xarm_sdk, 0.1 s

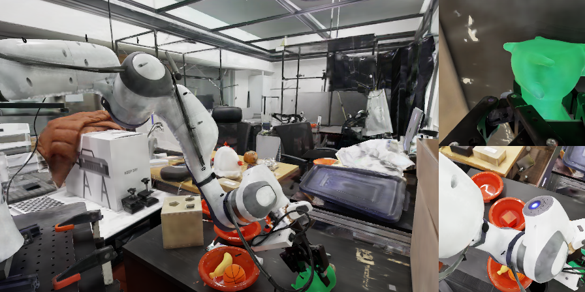R 666 -297 37, 15 -55 -82, -6 82 -57, 48. Camera 153 -585 525, 56 80 -21, 82 -58 -2
arm.set_servo_cartesian([666.4, -296.7, 37.2, -145.3, 5.4, -172.2])
arm.set_gripper_position(462)

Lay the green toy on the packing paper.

arm.set_servo_cartesian([665.9, -295.5, 37.6, -145.3, 5.4, -172.7])
arm.set_gripper_position(75)
